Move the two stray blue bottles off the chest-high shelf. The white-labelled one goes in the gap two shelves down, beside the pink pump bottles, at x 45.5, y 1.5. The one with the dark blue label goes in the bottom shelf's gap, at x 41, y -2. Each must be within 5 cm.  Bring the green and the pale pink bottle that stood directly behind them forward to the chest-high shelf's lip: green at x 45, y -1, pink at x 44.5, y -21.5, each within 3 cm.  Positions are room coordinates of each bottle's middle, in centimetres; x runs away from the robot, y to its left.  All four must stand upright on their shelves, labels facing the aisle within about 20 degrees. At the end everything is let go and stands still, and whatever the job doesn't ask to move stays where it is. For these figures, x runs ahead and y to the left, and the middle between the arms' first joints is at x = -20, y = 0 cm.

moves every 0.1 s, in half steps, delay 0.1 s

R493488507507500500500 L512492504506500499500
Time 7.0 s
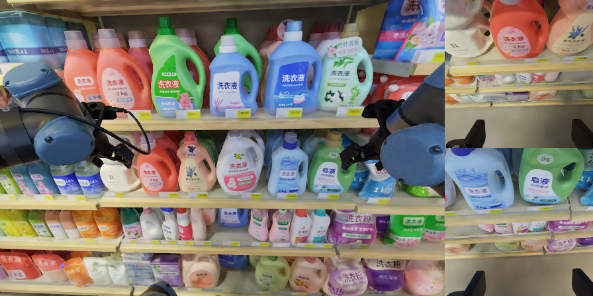C528 R599582373503587548600501493087 L420580380501587548600503493088

R486476513513498499500 L523484509511502498500
R467446531530498499500 L556462521528504495500
R455422544543496498500 L579448530539508493500
R440400556557496498500 L606428537551510489500
R439394557560496498500 L615422541556510490500
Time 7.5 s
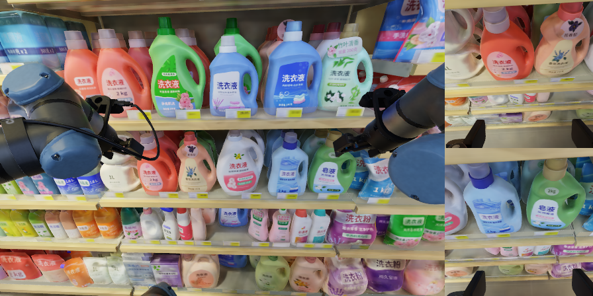C528 R592568381503572569600501495087 L433571385507574567599500490088

R435390559563496497500 L623416544560510488500
R435388559563494497500 L624416542560510488500
R436390558563494497500 L623416541560510488500
R439390557560494498500 L623418541558510489500
R441396561560496498500 L623420544557510488500
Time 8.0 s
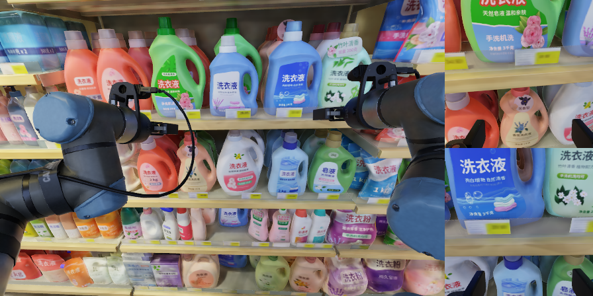C528 R577542394500529596600500499087 L461551395518533593598498482088

R443398565561496496500 L620418544557512488500
R448406569549496495500 L615420548558510486500
R453410572537498496500 L607420549558510486500
R463412574517498500500 L600422557543508491500
R468418578507500500500 L590420560531506494500
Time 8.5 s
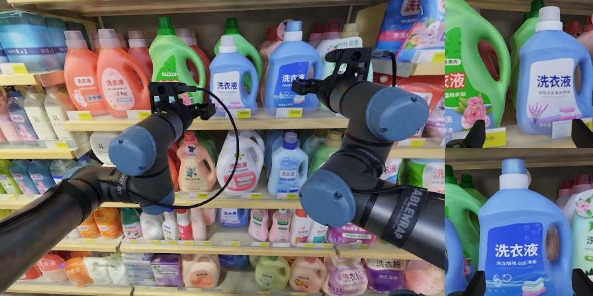C528 R565520410498494600600498502087 L487532406527488596596499473088

R481440560 L578426563513502499500
R487462544 L568430564
R496484519 L545448551
R499494509 L529466535
L511488515
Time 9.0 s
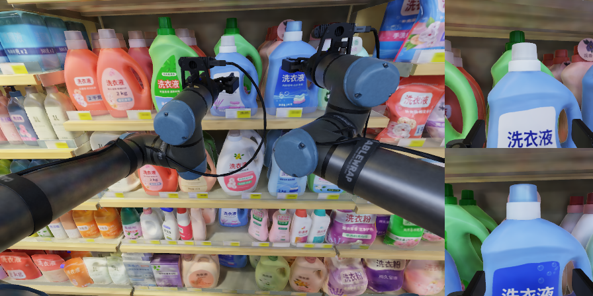C528 R562511419498494600600498502087 L501518418527483595596500472088

L507494507
hold
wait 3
L503492509
L504486519
L510466541
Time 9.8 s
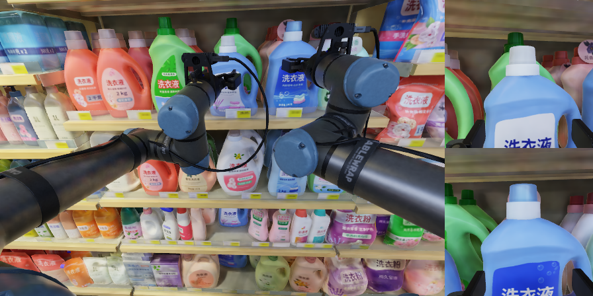C528 R562512419498494600600498502087 L502516420528483595596500472088

L514454558500498500500
L517444570
L518446573500496500500
L517456567
L517466560
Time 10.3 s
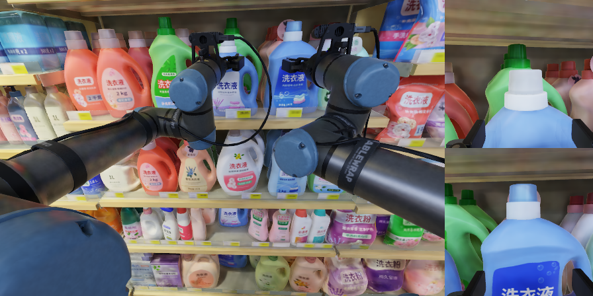C528 R562512419498494600600498502087 L505505435526482595597500474088

L515480552
L514484551
L511492544
L509494536
L504498519500500500460
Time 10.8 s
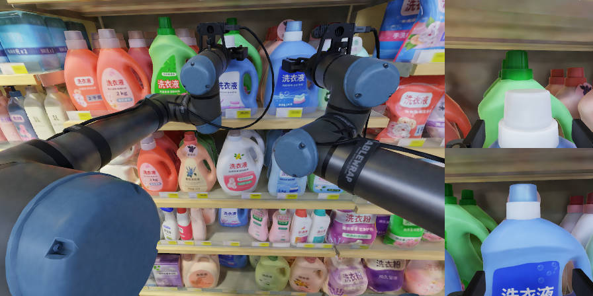C528 R562512419498494600600498502087 L508501446526482595597500474088

L502498508500500500460
L499500502500500500460
L499500502500500500460
L499502502500500500460
L499502502500500500460
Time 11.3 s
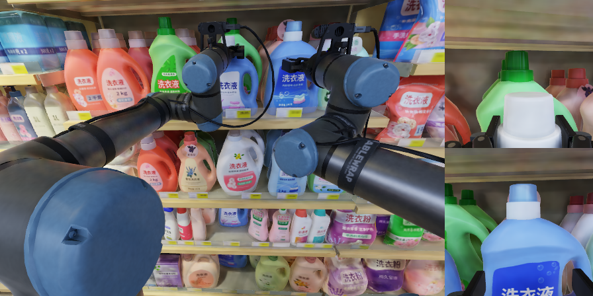C528 R562512419498494600600498502087 L509501447526482595597500474059

L500494500500500500460
L500488500
L500466500
L498444499
L499424494
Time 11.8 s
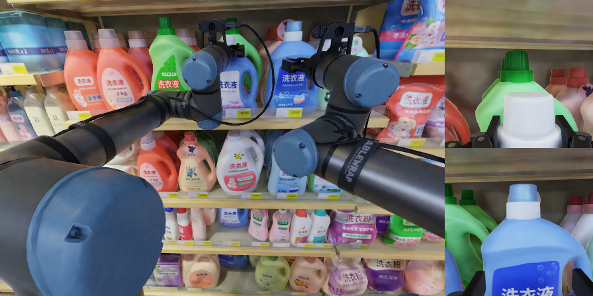C528 R562512419498494600600498502087 L509498448526484595597501474059

L497424493
L497440493
L497456493
L497476493
L498482492
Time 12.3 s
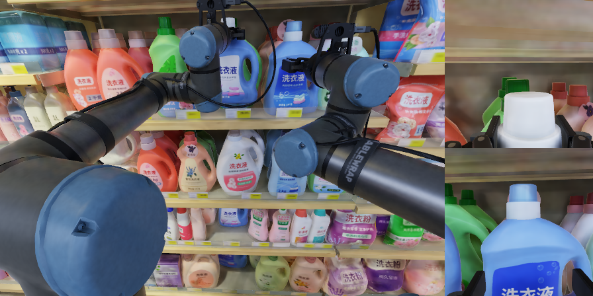C528 R562512419498494600600498502087 L509488448526484595597501474059

L498488492
L498488492
L498488492
L498486492
L498488492
L499490494
L501492496
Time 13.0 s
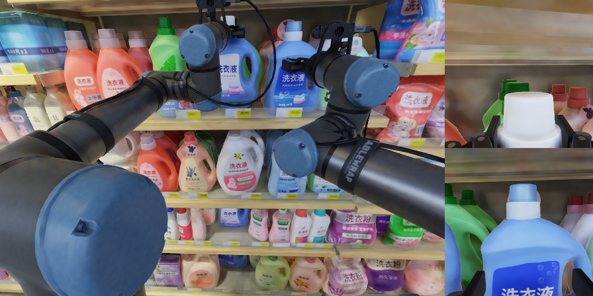C528 R562512419498494600600498502087 L508487447526483595597500474059

hold
hold
hold
hold
L498502489
L497500476
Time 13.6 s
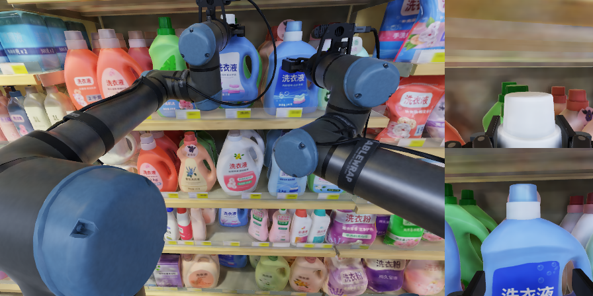C528 R562512419498494600600498502087 L509486446526482595597500474059

L495500451
L495498436
L495500416
L493498405
L491498382
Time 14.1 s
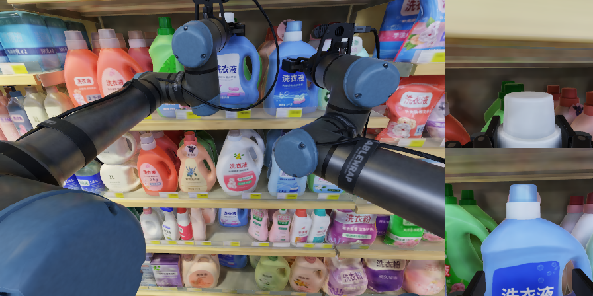C528 R562512419498494600600498502087 L507486431526483595597500474059

L489498368
L491512372
L492526385
L494552411
L493564422500498500490
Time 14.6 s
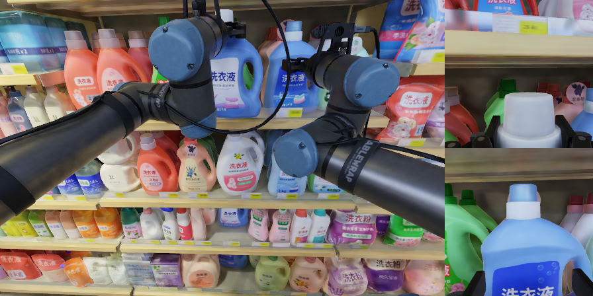C528 R562512419498494600600498502087 L505490404526482595597500474059

L495592448
L496604461
L497632486500498500490
L498646499
L499660509500496500490
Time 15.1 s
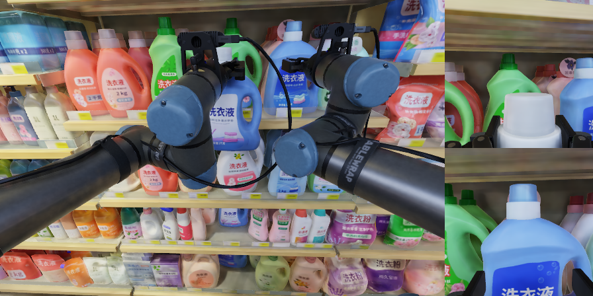C528 R562512419498494600600498502087 L504515396524482595597500476060

L499664512
L498664513
L500664514499498502490
L500664514499496502490
L500664514
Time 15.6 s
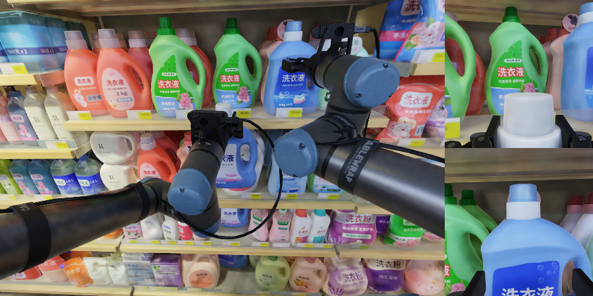C528 R562512419498494600600498502087 L503552399522482596598500478060

L499666512498496499490
L499664512
L498666513
L498664513499498502490
L496666512
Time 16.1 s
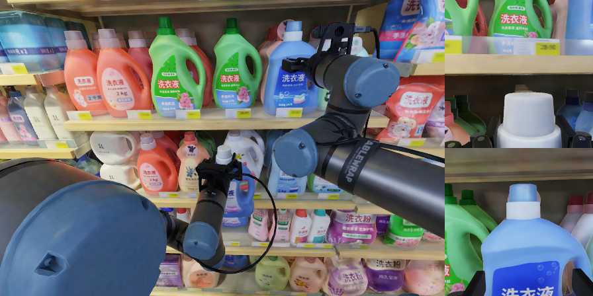C528 R562512419498494600600498502087 L503589402520482596598500480060

L498666511499496502490
L498666511
L498664511
L498664511499498502490
L498664511499496502490
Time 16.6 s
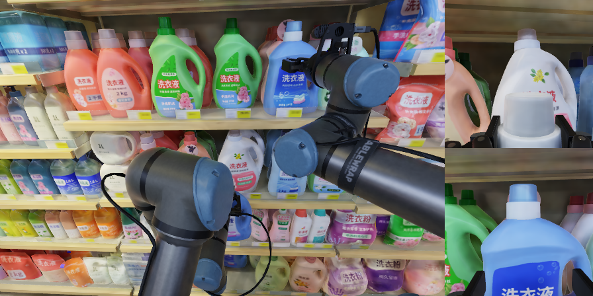C528 R562512419498494600600498502087 L503626404518482597598500482060

L496666512
L499664509498496499490
L499650509
L498634506
L497608505
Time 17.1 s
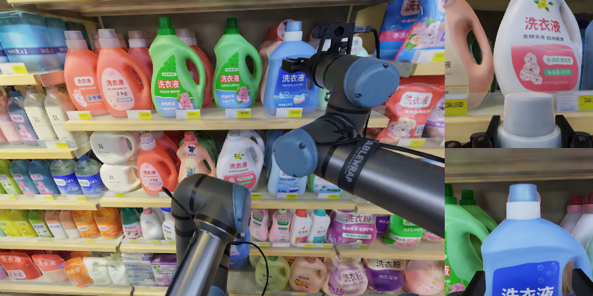C528 R562512419498494600600498502087 L502660407515482597599500485059

L497596505
L498568503499498502490
L499554502
L498528499
L499514497
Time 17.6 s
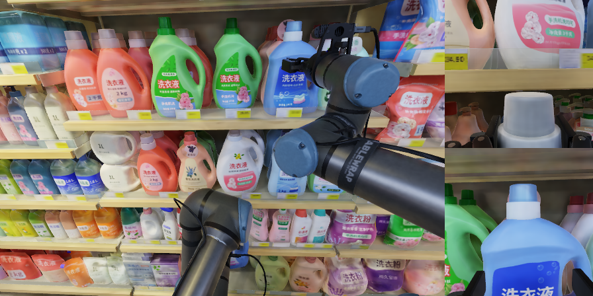C528 R562512419498494600600498502087 L502675408514483597599500486059

L498504496
L499504497
L499504497
L499504497
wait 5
R500492510 L499500504
R499482519 L500500510
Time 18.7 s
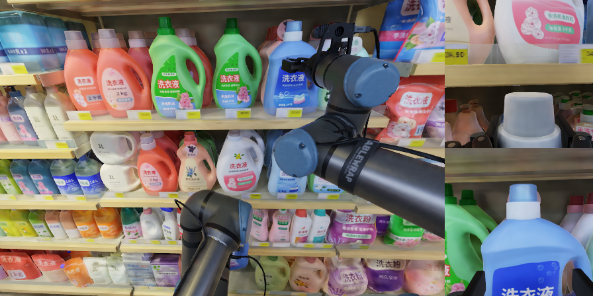C528 R562511419498494600600498502087 L502676408514483597599500485059

R499464543500496500500 L501500523501500498490
R498452559 L501500534
R499442572500494500500 L500498549
R496444573 L502498557499500497490
R499458568500496500500 L504496571
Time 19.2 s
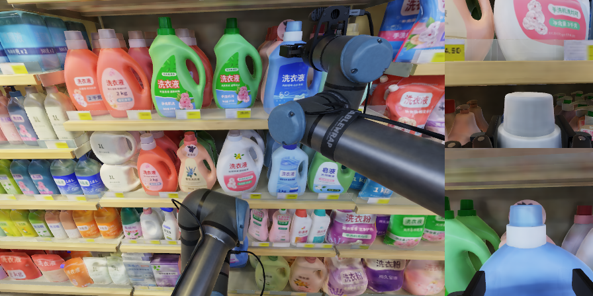C528 R562500432495494600600498505087 L502677416514483597599499485059

R497472561 L504496578
R499486555 L503494587
R496490555 L505494588
R499496548 L505492591
R499498540 L505494588
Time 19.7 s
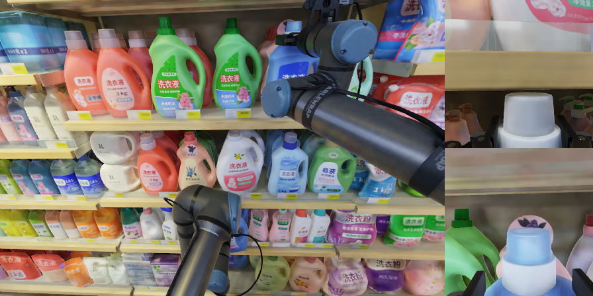C528 R561496445494494600600498506087 L503677434514483597599499485059

R500500522500500500460 L503492580
R500500510500500500460 L504494571
R502500501500500500460 L503496556
R502500501500500500460 L501496547
R499502502500498500460 L500498532
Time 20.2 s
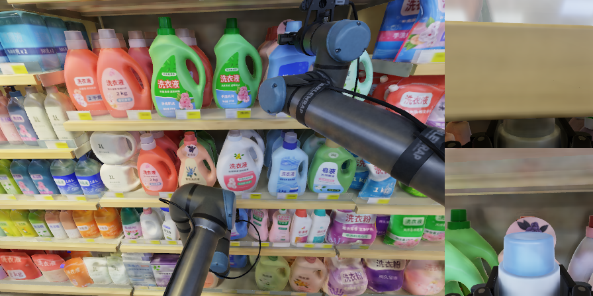C528 R561496447494494600600498506058 L504676449514482597599499485059

R499500502500500500460 L501498523
R501492498502500501460 L500516510
R502484497 L498534506
R497474491503502499490 L498550503
R491466484504506501490 L499552502
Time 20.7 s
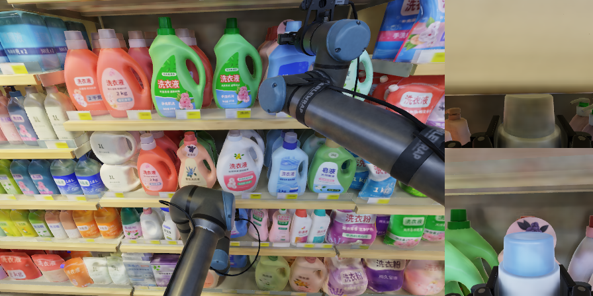C528 R561495448494494600600498506058 L504681452514483597599499485059

R493460483504516501490 L499542502
R499458484503524502490 L499528502
R504442488504520501490 L499510502
R503432492504512501490
R505436493
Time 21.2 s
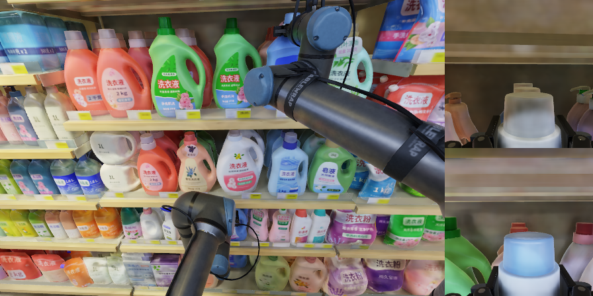C528 R559487446507493600600497493058 L504687452514482597599499485059

R505450493
R503474495
R503480495
R503488495
R503488495
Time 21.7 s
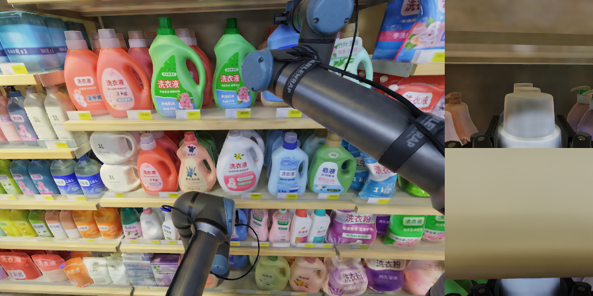C528 R559482446508493599600497492058 L504687452514482597599498485059

R505488493
R505488493
R505488493
R505488493
R504488483 L500500500500500500529
R502488472 L500500500500500500529
R503488453 L500500500500500500529
R504486442503498502490 L500502500500500500522
R504486427 L499502484499500502510
